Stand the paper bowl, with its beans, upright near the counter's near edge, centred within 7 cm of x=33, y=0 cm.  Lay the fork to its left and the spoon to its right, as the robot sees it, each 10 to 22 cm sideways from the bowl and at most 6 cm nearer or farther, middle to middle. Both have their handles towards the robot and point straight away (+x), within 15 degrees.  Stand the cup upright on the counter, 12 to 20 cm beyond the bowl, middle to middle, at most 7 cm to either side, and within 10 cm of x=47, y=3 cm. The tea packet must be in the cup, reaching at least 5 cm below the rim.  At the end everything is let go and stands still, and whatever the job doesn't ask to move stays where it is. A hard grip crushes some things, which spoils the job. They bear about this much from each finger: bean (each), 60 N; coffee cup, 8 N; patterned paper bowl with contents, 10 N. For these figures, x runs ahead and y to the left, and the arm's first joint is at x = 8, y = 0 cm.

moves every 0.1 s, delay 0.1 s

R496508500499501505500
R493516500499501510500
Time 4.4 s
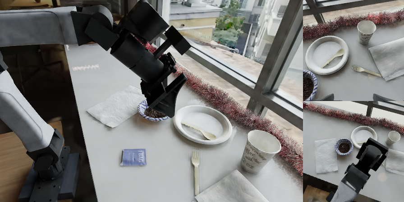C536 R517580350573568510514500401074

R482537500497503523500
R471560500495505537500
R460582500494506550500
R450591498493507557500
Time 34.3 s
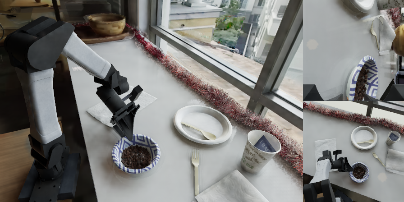C536 R489627361566555448528418449040

R500503501
hold
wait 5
R498499504
R496497508
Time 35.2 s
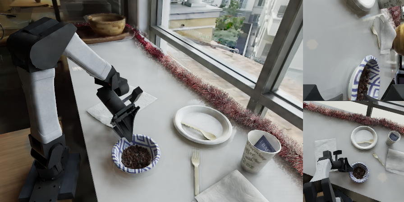C536 R489628361565554448527418449039

R491490517
R486484526
R482477534
R478472533499499503500
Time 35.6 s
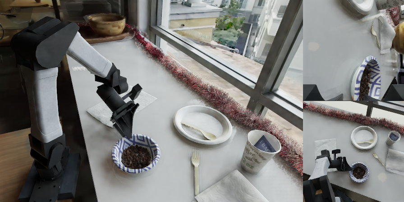C536 R488626367566554448524419446039

R486469517499498506500
R494467503499496508500
R511466484502491511500
R526461474506486513500
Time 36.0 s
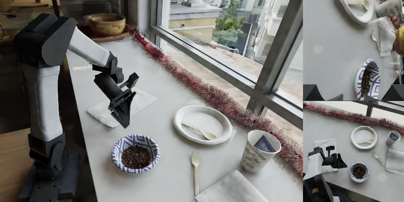C536 R486621374567557452526421444039

R539464466510481515500
R545474468511474517500
R549488473511467521500
R552496477512461523500
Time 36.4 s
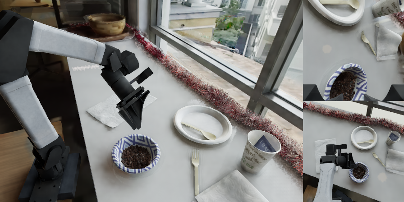C536 R497611359561570464537434435039

R553501480513456526500
R553502483514452527500
R557499487515452526500
R554502487513452526500
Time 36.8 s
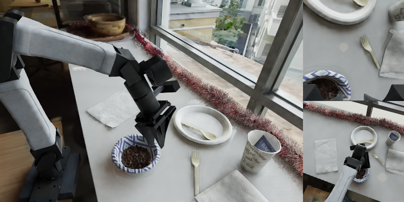C536 R514613344547588488566456439039

R543506484510455528500
R534509482508458529500
R524507484506464527500
R515505485505469524500
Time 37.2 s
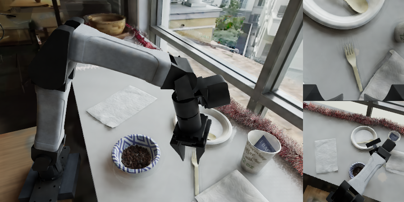C536 R536616333527596508589479461039

R501501492504475519500
R493499497503480516500
R484497503502486512500
R485495506502490509500
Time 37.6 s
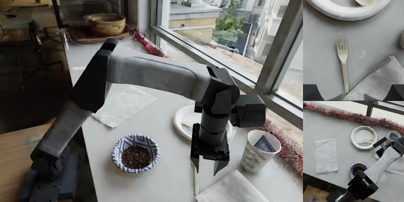C536 R543618328511598514597492477039

R486495507502492507500
R490495506502493505500
R493495506502494504500
R494495506502495503500
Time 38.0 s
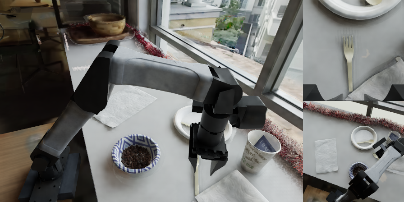C536 R540618328506599515598497481039

R495496505502496502500
R495498504501497502500
R497499503
R499498502
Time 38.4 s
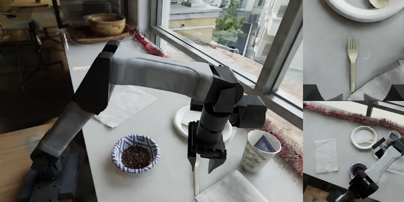C536 R539617329503599516599499484039

hold
hold
hold
hold
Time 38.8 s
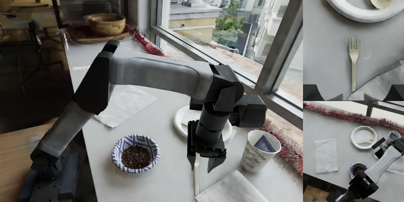C536 R539617329503599517599500485039

R502506503
R503511506
R506523512
R508536519
R508542520
R509541518
R510531511500502497500
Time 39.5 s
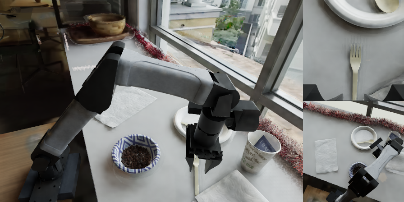C536 R539625333500599517599502486039

R509522505500503496500
R508514503500503496500
R506510503500502497500
R504508503
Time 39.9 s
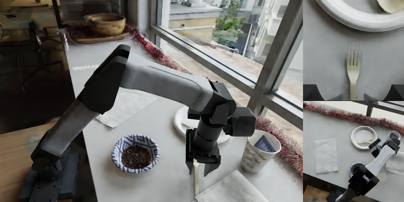C536 R541630334502599517599501486039

R502508503
R501508503
R500508503
R500506503
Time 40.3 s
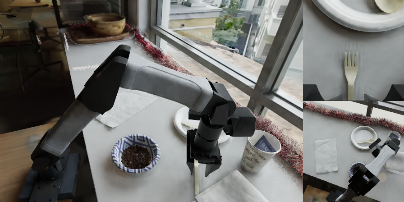C536 R541631334503599517599500485039

R501503503
R502500502
hold
hold
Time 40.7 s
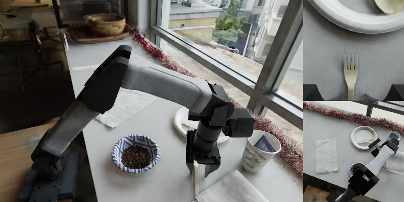C536 R541632335504599517599499485039

hold
hold
R499499499500500501495
R499499499500500501495
R499499499500500501489
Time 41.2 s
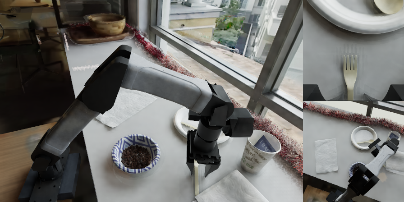C536 R542632335504599517599499484034

R499499499500500501489
R499499499500500501495
R499499499500500501492
R499499499500500501489
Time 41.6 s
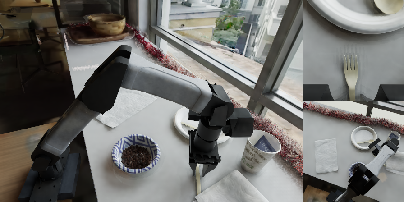C536 R542632335504599517599499484020

R499499500500500501491
R500499500500500500495
R501499500500500500495
R501499500500500499495
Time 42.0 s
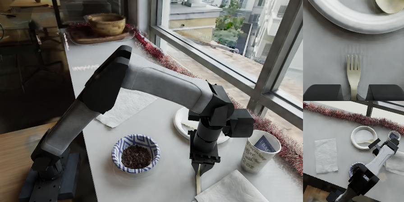C536 R541632335503599517599500484008

R501499500500500499495
R501499499500500499495
R500493499500500499505
R499486498
R494471499
R490457500
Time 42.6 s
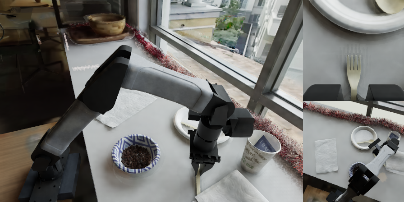C536 R541631335502599517599500484008

R480453510
R471450519
R471456523
R470468524
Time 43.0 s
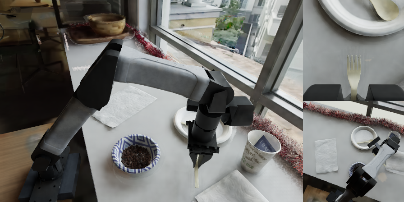C536 R537620339504599517599499485008

R478484514
R484494505
R490495500
R492494499
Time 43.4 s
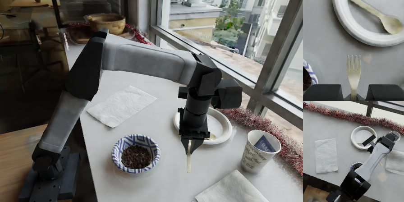C536 R533617343503599517599500486008

R493493499
R493493499
R494492499
R497492499
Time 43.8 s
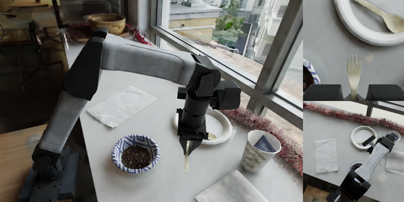C536 R531618343502599517599501485008

R499494500
hold
R500502500
R500503500
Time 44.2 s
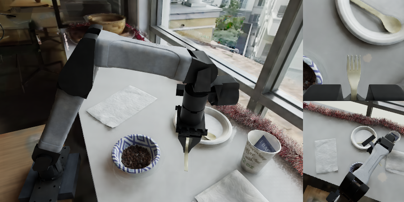C536 R531615343504598517599499484008

R500503500
R500502500
R501502500
R501502500
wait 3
R495500507500506501500
R489498513500512501500
R474494529501527501500
R463487542501540499500
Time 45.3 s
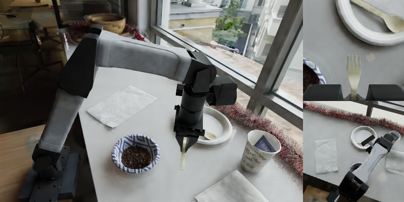C536 R528617345501599517598502478008

R458481552501551496500
R459481556501558493500
R461493555502563493500
R461506553502565495500
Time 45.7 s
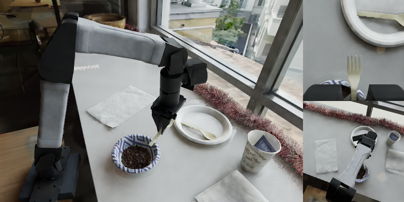C536 R511613362506599513581503441008

R467519548502561495500
R474526545502557495500
R485532536503547493500
R494534530503539492500
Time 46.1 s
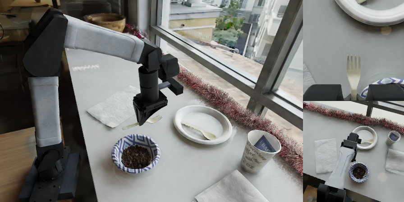C536 R494622377508600504536500407008

R505529520504527491500
R512523516504518491500
R516515512504511491500
R515511509504506493500
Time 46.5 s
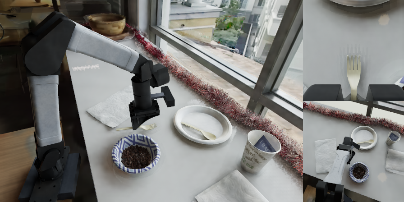C536 R492630380512599501517499401008

R512508507503503495500
R509505505502502496500
R508504504501502497520
R506504503501501498520
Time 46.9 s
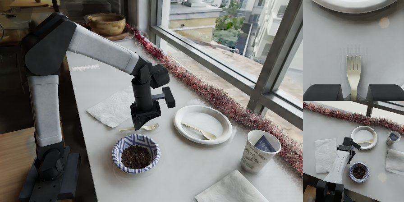C536 R494631382515599503513501401010

R506504503501501498515
R506504503
R505504502
R503504501
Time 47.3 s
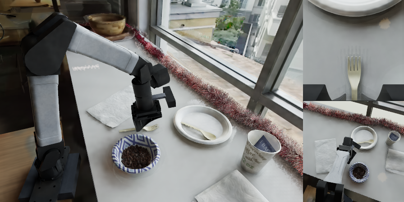C536 R495631382517598504513502401028

R501503500
R500503499
R499502499
hold
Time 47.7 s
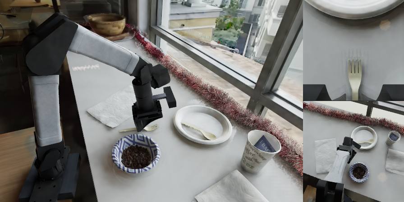C536 R495632383518598504513502401028

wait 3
R498494499
R497488499
R498474499500502500500
R498459499500503500500
R517453501501511499500
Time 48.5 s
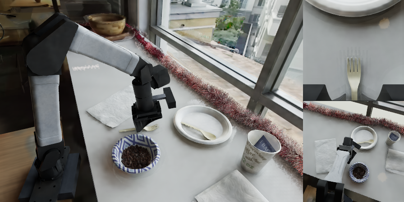C536 R495631382516599503512501401028

R534452503503518498500
R555464504505528499508
R568481499504537502508
R573492497504541504505
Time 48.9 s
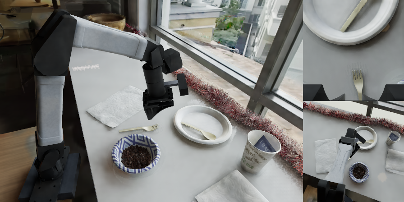C536 R509619386522597505494506400034

R573492499505543504500
R564488501505539502500
R555486501504536501500
R533488498503527503500
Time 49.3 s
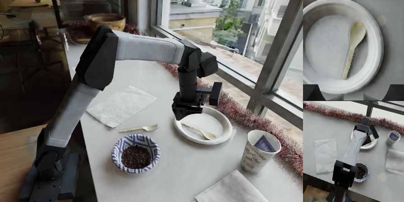C536 R536619387524597501456512411037

R517491496501521504500
R501495492500513506500
R495495491499508506500
R493495491499505505500
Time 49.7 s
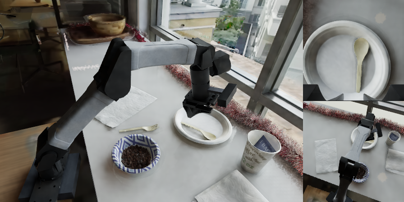C536 R545618388524597499440514421037

R495495492499503503500
R497495492499502502500
R498495492
R499494494
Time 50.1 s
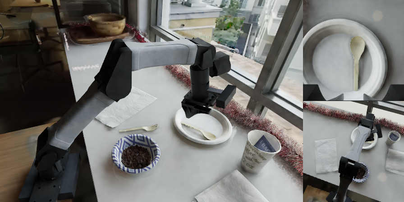C536 R543618388521598498438512423037

R500496496
R500498498
R499502500
hold
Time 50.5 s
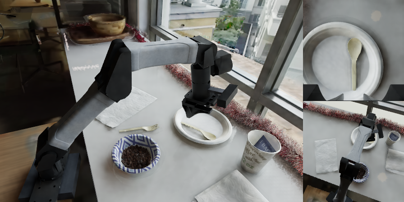C536 R543616386521598498437512424037

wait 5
R503505500
R506510498
R512523495501501500500
R519533493
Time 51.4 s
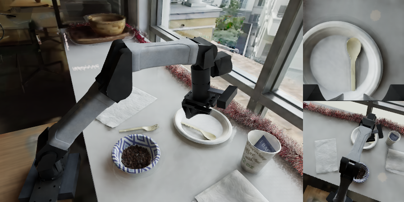C536 R543618386520598497436511424037

R520537493
R518537495
R512528499
R510519503502498497500
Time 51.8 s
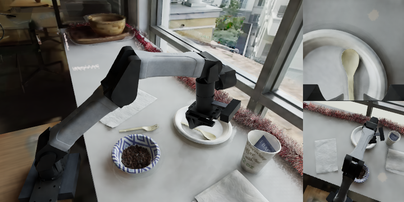C536 R547628382518598496434509426037

R508510504502497496500
R507506504502498497500
R505504503501498497500
R504502503501498498500
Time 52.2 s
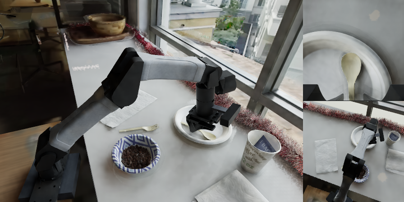C536 R548631383519598496434510426037

R504502503501498498500
R503502503501498498500
R502502502
R501502502
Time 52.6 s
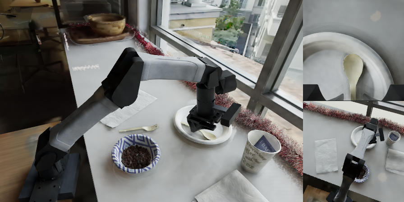C536 R549631383520598497434511425037

hold
hold
hold
hold
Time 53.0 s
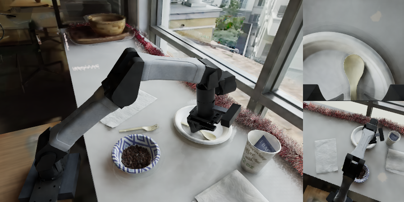C536 R549632383520598497435511425037

hold
hold
R500499501501500500495
R500499501501500500495
R500499501501500500489
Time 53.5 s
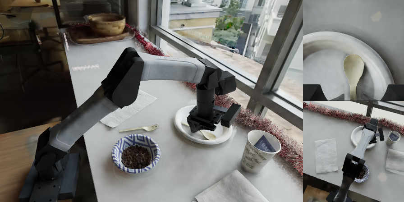C536 R549632383520598497436511424032

R501499501500500500489
R500499500500501500489
R499499500500501500492
R499499499500501501490
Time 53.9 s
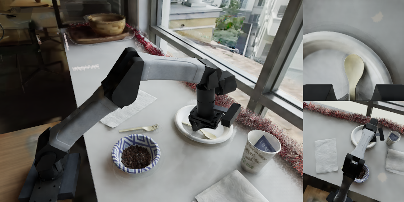C536 R550632383521598498436512424014

R498499500500500501495
R498499500500500501495
R498499499500500501495
R498495499500500501505
